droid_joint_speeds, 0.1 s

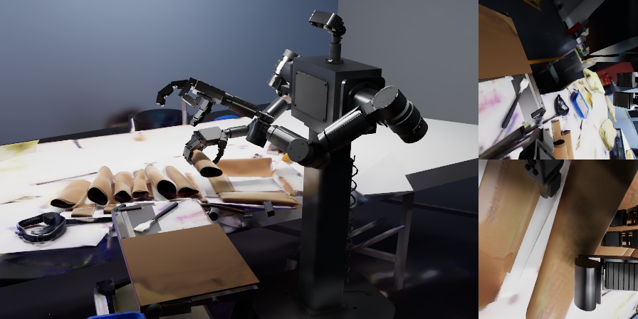R joints -147 55 -93 124 47 30 138, 341 -512 15, 20 0 -98, -92 34 -19, 77, tips -58 -50 146, -85 -143 146, -55 -153 142, -6 -90 64. L joints -135 -119 -31 56 -93 45 -77, 534 -81 356, 52 -6 -85, 85 12 51, 110, tips -61 55 145, -86 177 130, -65 205 125, -11 105 33. Camera 946 1615 822, -32 -88 -34, -94 34 0

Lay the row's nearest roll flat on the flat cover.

[0.00, 0.00, 0.00, 0.00, 0.00, 0.00, 0.00, 0.80, 0.000, 0.000, 0.000, 0.000, 0.000, 0.000, 0.000, 0.000, 0.000, 0.000, 0.000, 0.000, -0.11, 0.02, 0.11, -0.04, -0.09, 0.06, -0.15, 0.13, 0.000, 0.000, 0.000, 0.000, 0.000, 0.000, 0.000, 0.000, 0.000, 0.000, 0.000, 0.000]
